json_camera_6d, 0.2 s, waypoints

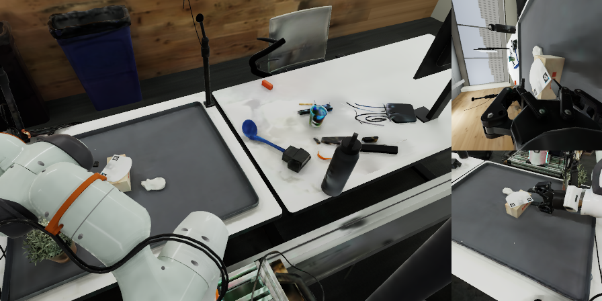R -451 70 1007, 92 0 40, -28 70 65, 64. Camera 880, -1 -67 -74
{"arm": {"position": [-0.451, 0.070, 1.007], "rotation": [0.276, 0.712, -0.646, -0.283, 0.702, 0.654], "gripper": 0.064}}

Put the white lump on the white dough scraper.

{"arm": {"position": [-0.474, 0.070, 0.993], "rotation": [0.269, 0.707, -0.654, -0.321, 0.706, 0.631], "gripper": 0.064}}
